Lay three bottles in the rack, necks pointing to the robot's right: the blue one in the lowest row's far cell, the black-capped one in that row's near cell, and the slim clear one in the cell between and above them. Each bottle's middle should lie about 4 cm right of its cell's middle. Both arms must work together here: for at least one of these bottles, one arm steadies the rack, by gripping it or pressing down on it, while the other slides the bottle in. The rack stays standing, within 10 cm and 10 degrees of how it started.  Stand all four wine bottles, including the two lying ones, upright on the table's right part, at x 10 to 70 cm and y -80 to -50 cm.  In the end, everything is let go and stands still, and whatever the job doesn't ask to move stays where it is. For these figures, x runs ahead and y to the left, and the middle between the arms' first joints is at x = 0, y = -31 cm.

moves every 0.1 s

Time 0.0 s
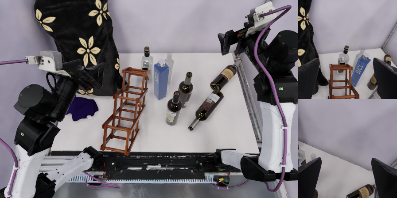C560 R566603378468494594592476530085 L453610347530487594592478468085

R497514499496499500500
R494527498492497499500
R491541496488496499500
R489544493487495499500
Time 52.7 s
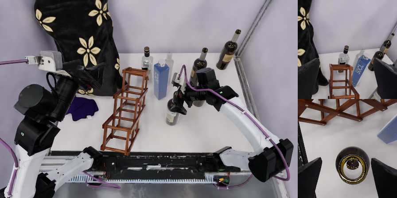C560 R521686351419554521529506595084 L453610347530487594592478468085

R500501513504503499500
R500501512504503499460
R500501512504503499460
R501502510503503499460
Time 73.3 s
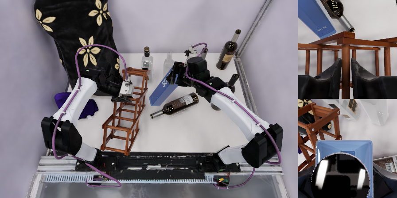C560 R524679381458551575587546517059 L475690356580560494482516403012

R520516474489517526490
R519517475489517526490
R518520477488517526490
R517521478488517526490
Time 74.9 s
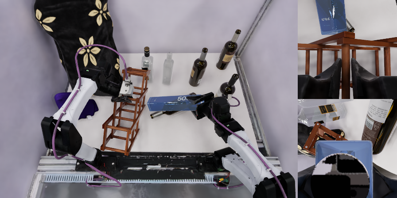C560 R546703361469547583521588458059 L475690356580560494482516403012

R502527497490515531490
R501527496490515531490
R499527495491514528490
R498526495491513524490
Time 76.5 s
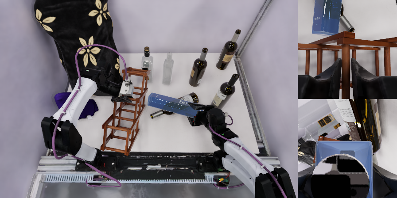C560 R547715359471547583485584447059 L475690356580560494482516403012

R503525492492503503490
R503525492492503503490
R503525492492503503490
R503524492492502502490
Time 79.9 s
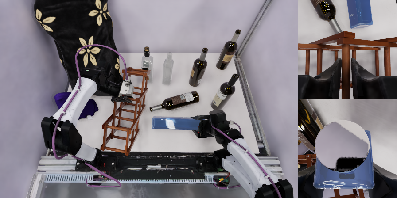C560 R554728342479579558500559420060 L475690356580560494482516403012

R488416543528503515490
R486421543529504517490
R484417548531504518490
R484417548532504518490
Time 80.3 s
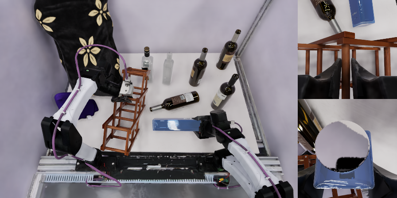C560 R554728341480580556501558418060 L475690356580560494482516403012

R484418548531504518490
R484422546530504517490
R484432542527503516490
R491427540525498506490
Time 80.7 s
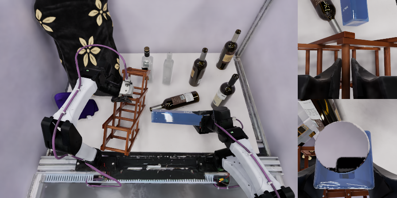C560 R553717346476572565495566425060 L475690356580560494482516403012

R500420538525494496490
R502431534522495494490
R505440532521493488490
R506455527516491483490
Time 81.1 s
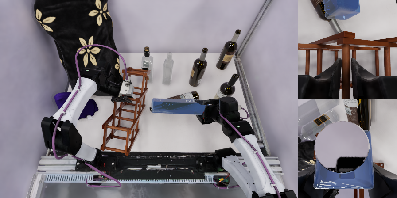C560 R553699353476564573501575434060 L475690356580560494482516403012

R506461528513490478490
R506456533515490476490
R503457536516490475490
R501459537516490474490
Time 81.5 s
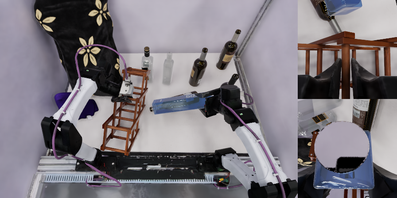C560 R554690358480567571523574436060 L475690356580560494482516403012

R497463538515489473490
R494466539514489473490
R493468540514489473490
R492468541515489473490
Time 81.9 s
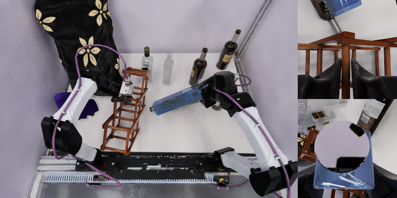C560 R551683364484570570548568444060 L475690356580560494482516403012

R490469542515490473490
R488469543515490473490
R485470544514490473490
R484471545514490473490
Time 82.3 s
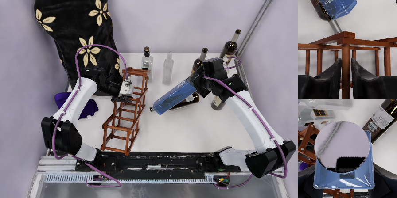C560 R544677372487570570569557455060 L475690356580560494482516403012

R483473544514490473490
R482474544515490473490
R481476543515491473490
R480478542515491472490
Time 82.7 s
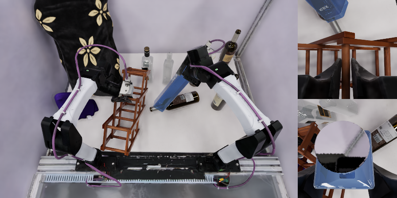C560 R535672381491570571585543469060 L475690356580560494482516403012

R480480542515491472490
R480482541515491471490
R481485540515492471490
R481487539516492471490
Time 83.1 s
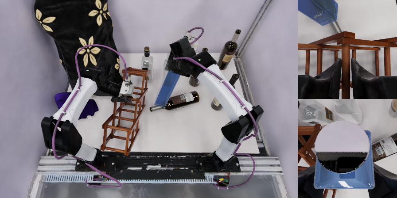C560 R525671389494568573595525484060 L475690356580560494482516403012

R479492540517493473490
R477496540518494475490
R486494535517497481490
R491503531517500486490
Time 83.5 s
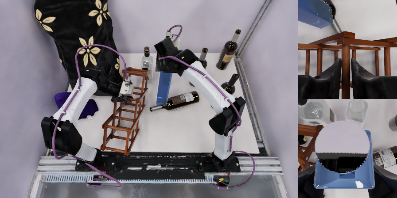C560 R517676395496568574599509497060 L475690356580560494482516403012

R496507528518502492490
R499509525517504493490
R503513519515504493490
R509507513513504492490
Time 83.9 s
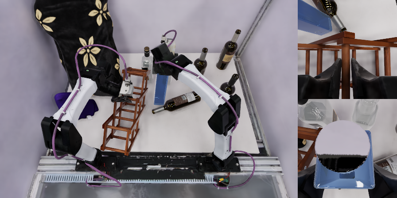C560 R513685398496566575600509498060 L475690356580560494482516403012

R512503511513505492490
R513497510513505493490
R512490511515505494490
R511485512516505494490
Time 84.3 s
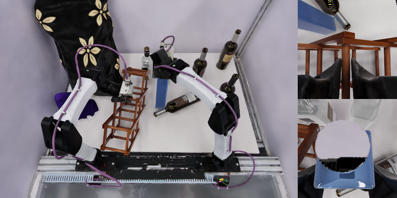C560 R514692398497568573600506498060 L475690356580560494482516403012

R512485511515505494490
R512488511514505494490
R512491510513505493490
R513494509512505493490
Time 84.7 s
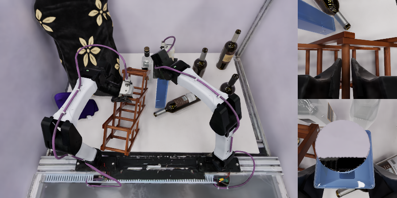C560 R514691398496567574600507498060 L475690356580560494482516403012

R512496509512505492490
R512496509512505492490
R512496510511505492490
R512496510511505492490
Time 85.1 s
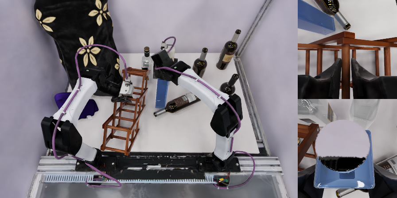C560 R514691398496566575600507499060 L475690356580560494482516403012

R512496510511505492490
R512496510511505492490
R512497510511505492490
R512496510510505492490
R512497511508505493490
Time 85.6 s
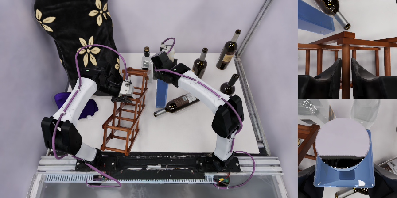C560 R514691398496563578600506500060 L475690356580560494482516403012

R513497510507506493490
R511498508505505495490
R510498506503505496490
R507498503502504497490
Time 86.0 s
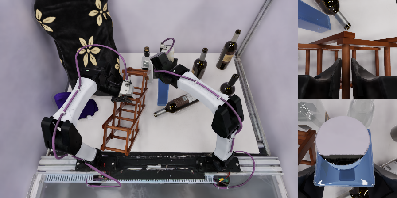C560 R516690400501559581600502497060 L475690356580560494482516403012

R505499502501503498490
R503499501
hold
hold
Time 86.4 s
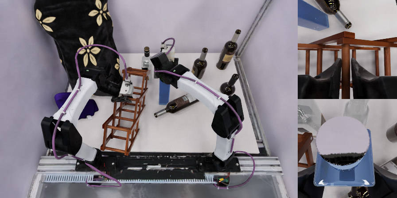C560 R517690400504558582600500495060 L475690356580560494482516403012

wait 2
R498499500
R498499500
R498494500501499501490
R498489500503499501490
R498486499508500501490
R499482499513500500490
R500482500519500500490
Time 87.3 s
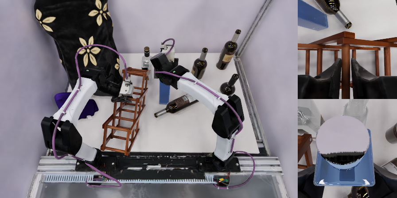C560 R518690400505555584600499495060 L475690356580560494482516403012

R500482499522500500490
R500485500522500500490
R500488503521501501490
R500492504516501502490
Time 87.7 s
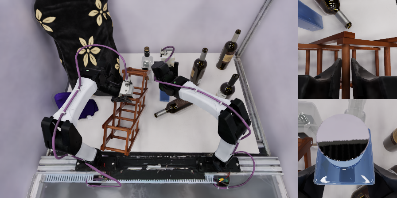C560 R518689400506540591600498495060 L475690356580560494482516403012

R500495504512501502490
R499497502507500502490
R498500500504499501490
R498503499502498501490
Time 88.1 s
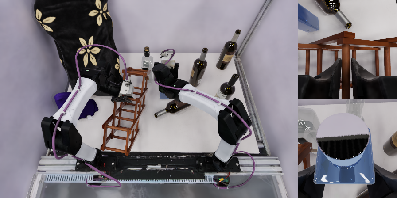C560 R518689401507535593600499493060 L475690356580560494482516403012

R498503498
R498503498
R498503498
R498503498
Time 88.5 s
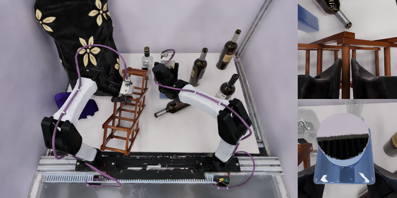C560 R518689401507534594600499493060 L475690356580560494482516403012

R498502497
R498502497
R498502497
R498502497
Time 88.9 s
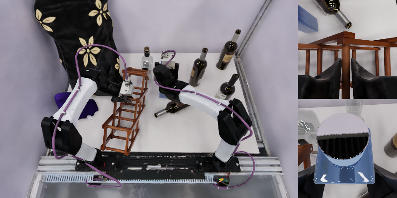C560 R518689401507533594600500493060 L475690356580560494482516403012

R498502498
R498502498
R498502498
R498502498
R498502498
R498502498
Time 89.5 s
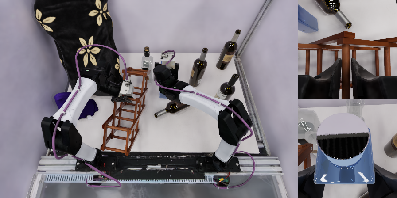C560 R518689401506532594600500494060 L475690356580560494482516403012

R499502498
R499502498
R499502499
R499502499
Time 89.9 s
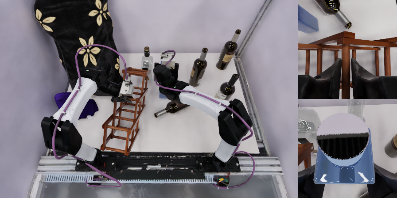C560 R518689401505533594600500495060 L475690356580560494482516403012

R500502499
R500502499
hold
R500502499
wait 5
R500502499500500500526
R500501499500500500526
R501501499500500500524
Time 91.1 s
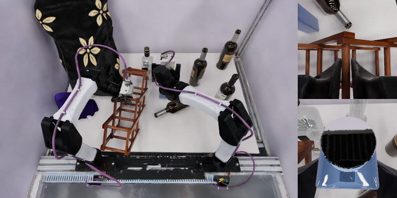C560 R517690400504534594600499496083 L475690356580560494482516403012

R502499500
R506497491500504500500
R508494481500505499500
R507490468500505499500
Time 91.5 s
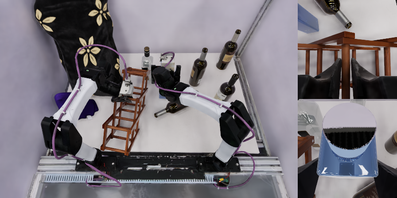C560 R517689396504535593600499497084 L475690356580560494482516403012

R506487460500505498500
R507487460500505497500
R508488460498501494500
R510492459495497490500
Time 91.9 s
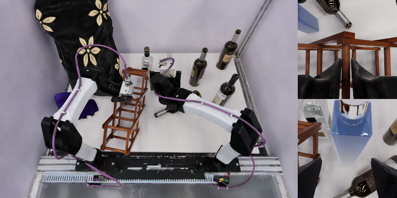C560 R515684383501536593600497500084 L475690356580560494482516403012

R510496467495496490500
R510498476494492487500
R509502485492488485500
R509506490490484482500
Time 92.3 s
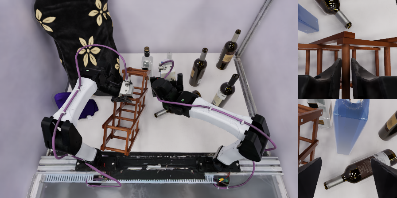C560 R517681374496541591599489510084 L475690356580560494482516403012

R507507493489482480500
R508505496489481480500
R509503500490482481500
R508498502490481482500
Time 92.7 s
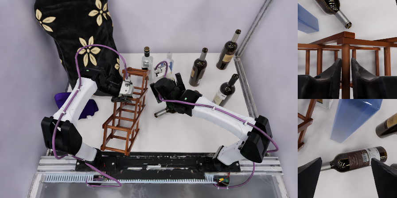C560 R519686371489554583592474529084 L475690356580560494482516403012

R507494502491481484500
R507494503492481484500
R507498502492481484500
R507500502492480483500
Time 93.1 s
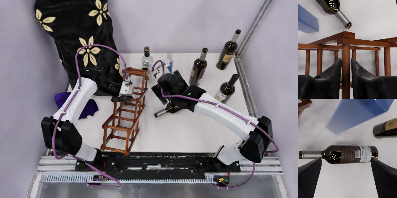C560 R522687370484564575581464547084 L475690356580560494482516403012

R507500503492480483500
R507501504492480483500
R507503504492480483500
R507507504491480483500
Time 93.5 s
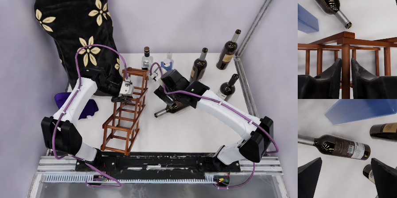C560 R525688368481572566565458564084 L475690356580560494482516403012

R507510503491480482500
R507511504491480482500
R507511504491480483500
R507512504492480483500
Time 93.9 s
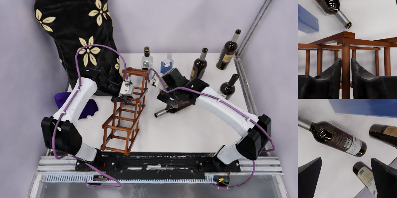C560 R528691367482581556545456578084 L475690356580560494482516403012

R508513504492479483500
R507514504492479483500
R508515505492479484500
R508517507492479484500
